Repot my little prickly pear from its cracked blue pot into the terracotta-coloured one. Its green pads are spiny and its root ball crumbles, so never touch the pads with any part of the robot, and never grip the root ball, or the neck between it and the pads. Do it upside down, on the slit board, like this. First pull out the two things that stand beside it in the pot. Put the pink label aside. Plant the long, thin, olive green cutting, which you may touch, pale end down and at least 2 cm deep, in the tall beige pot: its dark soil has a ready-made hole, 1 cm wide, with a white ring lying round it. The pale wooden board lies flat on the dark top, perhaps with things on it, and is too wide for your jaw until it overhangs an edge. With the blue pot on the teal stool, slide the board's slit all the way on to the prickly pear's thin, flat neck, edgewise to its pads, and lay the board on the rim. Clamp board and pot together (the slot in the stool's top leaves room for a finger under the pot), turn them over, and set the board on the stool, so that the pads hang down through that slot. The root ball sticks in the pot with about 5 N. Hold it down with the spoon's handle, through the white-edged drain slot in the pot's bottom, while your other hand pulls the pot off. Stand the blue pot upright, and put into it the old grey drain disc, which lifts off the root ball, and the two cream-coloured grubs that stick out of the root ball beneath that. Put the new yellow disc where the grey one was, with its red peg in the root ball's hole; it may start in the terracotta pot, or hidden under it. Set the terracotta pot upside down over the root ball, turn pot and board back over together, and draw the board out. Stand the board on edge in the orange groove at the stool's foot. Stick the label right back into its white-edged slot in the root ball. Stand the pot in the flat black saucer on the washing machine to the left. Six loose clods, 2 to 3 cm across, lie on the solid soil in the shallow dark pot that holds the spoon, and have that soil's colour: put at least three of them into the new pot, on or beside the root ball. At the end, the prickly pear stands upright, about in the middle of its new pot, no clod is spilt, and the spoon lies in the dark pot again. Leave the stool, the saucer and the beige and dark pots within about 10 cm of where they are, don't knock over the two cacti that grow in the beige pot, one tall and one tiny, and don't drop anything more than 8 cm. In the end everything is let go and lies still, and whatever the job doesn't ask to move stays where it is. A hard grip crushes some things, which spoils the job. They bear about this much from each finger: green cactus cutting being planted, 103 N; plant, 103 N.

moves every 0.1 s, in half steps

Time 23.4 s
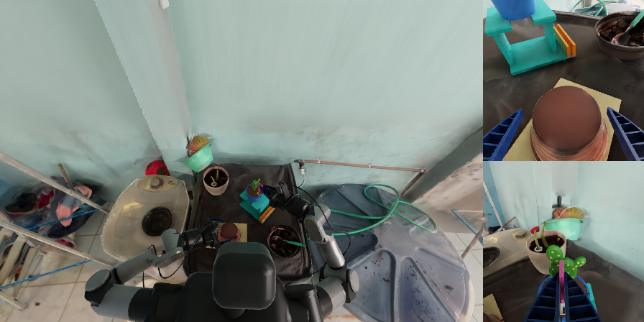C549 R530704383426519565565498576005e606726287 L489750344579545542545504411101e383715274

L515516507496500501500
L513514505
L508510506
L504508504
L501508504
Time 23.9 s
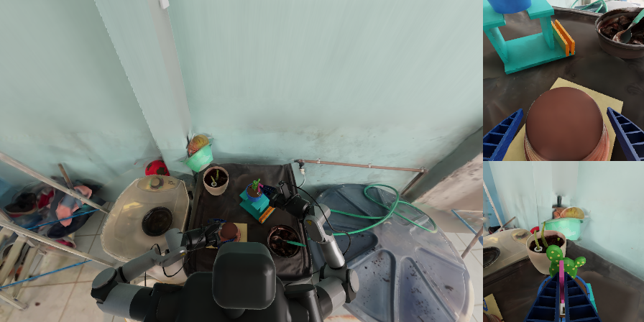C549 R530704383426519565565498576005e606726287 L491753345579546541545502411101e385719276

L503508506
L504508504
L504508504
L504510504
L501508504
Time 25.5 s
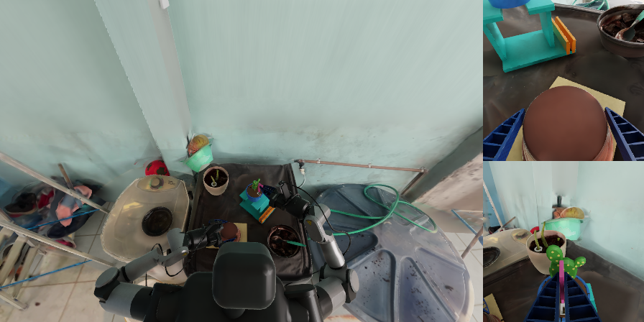C549 R530704383426519565565498576005e606726287 L492754346578547541546502411096e386721277

L500460503
L500460503
L501476501
L501490501
hold
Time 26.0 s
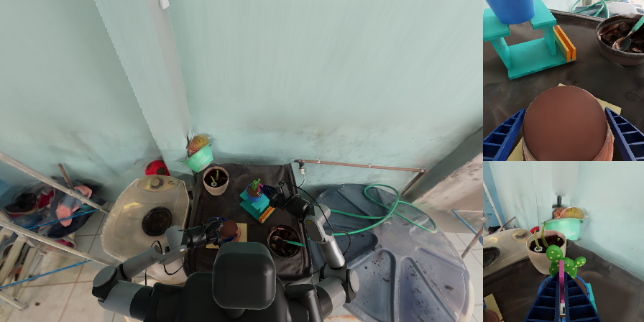C549 R530704383426519565565498576005e606726287 L492748346578547541546502411096e385719278

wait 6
L485496528500488500490
L469492554500476500490
L473492547500478500490
L473496547500476500490
L469496557500472500490
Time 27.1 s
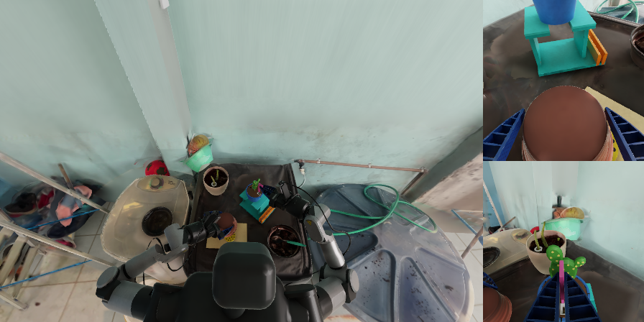C549 R530704383426519565565498576005e606726287 L486746358568547556562503422096e388723279

L475496546500478500490
L473498547500478500490
L467500559501472499490
L475500549501478499490
L476504547500478500490
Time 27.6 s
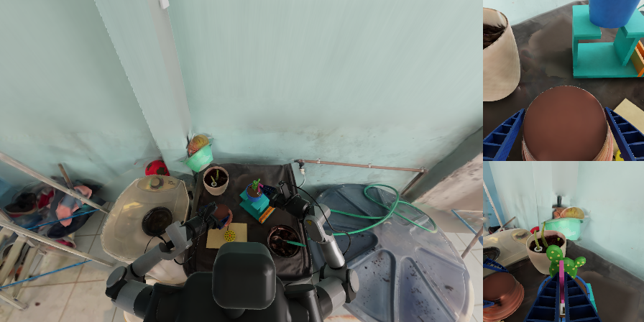C549 R530704383426519565565498576005e606726287 L479746370554547570578503437096e393730281

L467506559500472500490
L476506547500480500490
L479510542500482500490
L476512545499478499490
L479512539499480499490
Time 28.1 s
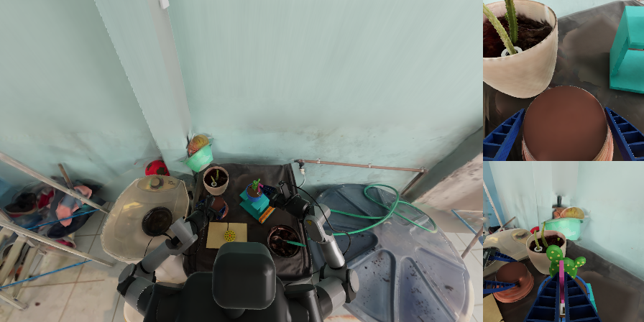C549 R530704383426519565565498576005e606726287 L471747383539547579589503455096e400735285

L486508529500486500490
L494516517500492500490
L497522508
L497524506499498499490
L497520503
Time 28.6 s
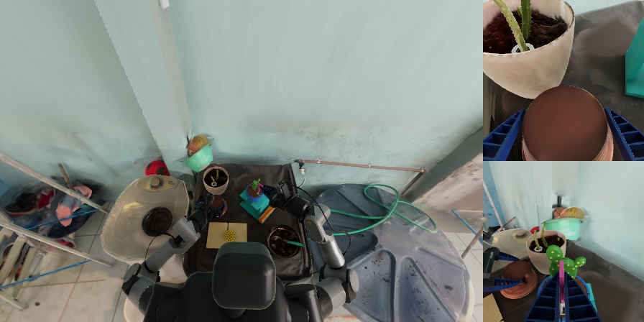C549 R530704383426519565565498576005e606726287 L470750387534546582592503460096e403738286

L500518500
L500518500
L499518499
L500516497
L500516497
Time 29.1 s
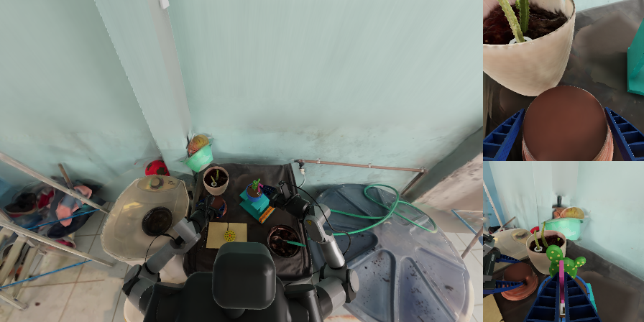C549 R530704383426519565565498576005e606726287 L470753387534546582592503460096e403739285

L499518499
L499514499
L500510500
L501506499
L501506499
